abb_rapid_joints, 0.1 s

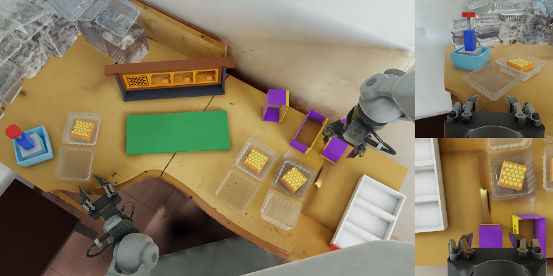R joints 65 40 -150 98 7 13 -30, 381 -424 89, 0 -1 -100, 75 66 0, 69. L joints 70 -71 -1 -89 -27 -5 -53, 476 262 20, 84 41 -35, 44 -90 1, 50. Camera 115 8 1083, 36 -9 -93, -25 -97 0
T_ROB_R: MoveAbsJ [65.3,40.3,-150.3,98.2,7.2,13.5,-30.3], vmax, fine, tool0;
T_ROB_R: g_MoveTo 68.8;
T_ROB_L: MoveAbsJ [70.0,-70.6,-0.6,-89.2,-27.5,-4.5,-52.7], vmax, fine, tool0;
T_ROB_L: g_MoveTo 49.6;

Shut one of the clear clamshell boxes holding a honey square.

T_ROB_L: MoveAbsJ [68.0,-70.9,-0.9,-86.4,-28.2,-4.9,-51.3], vmax, fine, tool0;
T_ROB_L: g_MoveTo 51.2;
